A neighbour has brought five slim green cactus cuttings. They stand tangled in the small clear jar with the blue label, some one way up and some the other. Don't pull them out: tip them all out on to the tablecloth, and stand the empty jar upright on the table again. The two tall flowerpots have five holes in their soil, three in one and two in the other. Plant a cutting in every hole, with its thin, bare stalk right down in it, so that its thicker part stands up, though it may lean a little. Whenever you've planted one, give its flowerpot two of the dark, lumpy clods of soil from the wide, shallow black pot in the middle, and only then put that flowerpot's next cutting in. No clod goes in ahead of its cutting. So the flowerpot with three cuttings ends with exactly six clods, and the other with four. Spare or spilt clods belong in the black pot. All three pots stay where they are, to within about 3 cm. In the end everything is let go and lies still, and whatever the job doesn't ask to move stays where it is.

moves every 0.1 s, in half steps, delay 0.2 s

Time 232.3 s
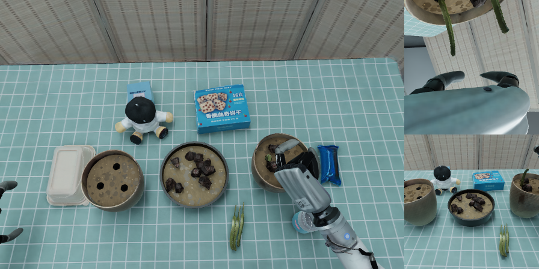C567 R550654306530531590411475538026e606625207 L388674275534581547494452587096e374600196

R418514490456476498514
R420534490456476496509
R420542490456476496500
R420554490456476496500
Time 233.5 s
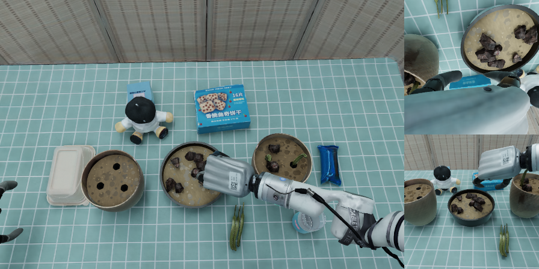C567 R505686300501594533400500505036e587600248 L388674275534581547494452587096e374600196

R468552497490488500500
R484526497496494500500
R492508498
hold
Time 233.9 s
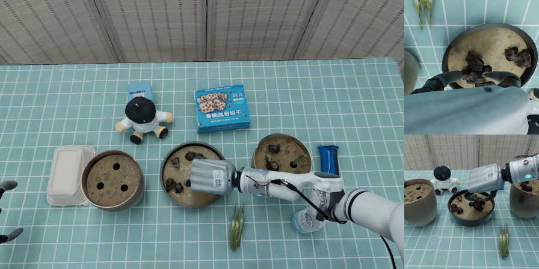C567 R499697299500597524400500497036e575605255 L388674275534581547494452587096e374600196

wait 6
R500522500
R500544500
R502546496
R500536498
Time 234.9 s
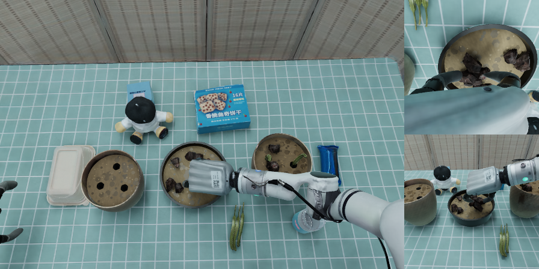C567 R498700299499597525400500496037e573608255 L388674275534581547494452587096e374600196

R500524500
R502518498
R502512500498500500490
R502512500498500500490
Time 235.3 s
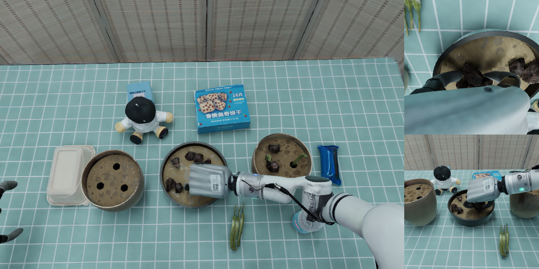C567 R498706299499597524400500496037e571614255 L388674275534581547494452587096e374600196

R500506500500500500466
R500502498500500500470
R502500500500500500483
R502500500500502500483
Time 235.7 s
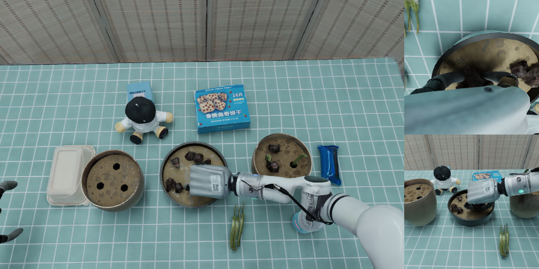C567 R498708299499597524400500496023e570616254 L388674275534581547494452587096e374600196

R502500500500502500483
R510474500
R518446503500504498490
R536416504500506498490
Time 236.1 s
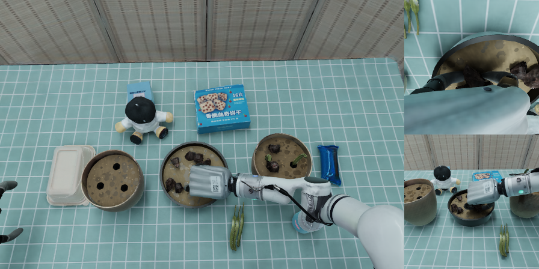C567 R499707298499597523400500496022e572612254 L388674275534581547494452587096e374600196

R550402500500508498490
R562400503500510498490
R566404501500512498490
R568408499500512498490
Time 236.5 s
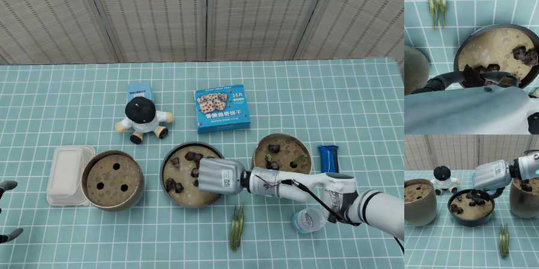C567 R508688298502597523400501501022e581596252 L388674275534581547494452587096e374600196

R570412499500512498490
R560432499500510498490
R548452498500506498490
R524476497
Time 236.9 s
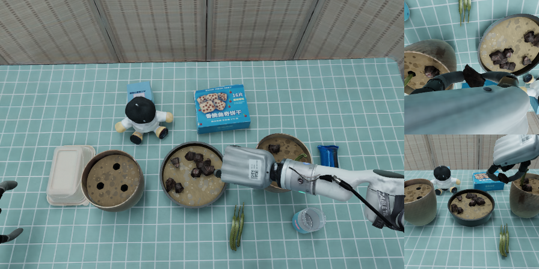C567 R521671299505597522400502510022e588580246 L388674275534581547494452587096e374600196

R508492498
hold
hold
hold
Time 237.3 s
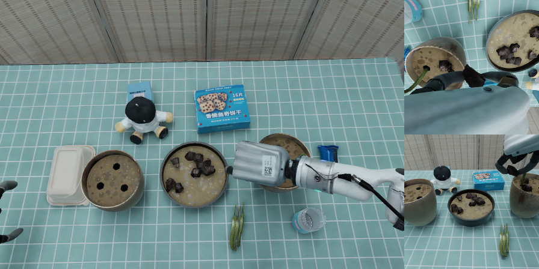C567 R524668298505597522401503510022e589575243 L388674275534581547494452587096e374600196

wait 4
R530474501498498496490
R558448503498494494490
R572454509500490492490
R572480505500488494490
R558494503500490494490
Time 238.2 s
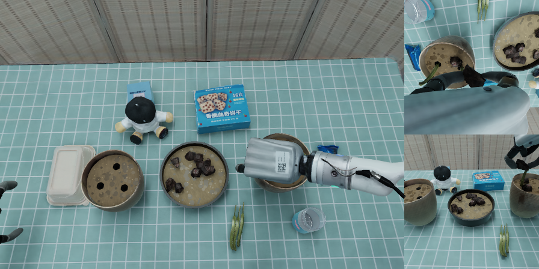C567 R533662298507598520400506507022e589571241 L388674275534581547494452587096e374600196

R550518500498492496490
R548540500498492496490
R546544498496494496490
R530550499498494498490
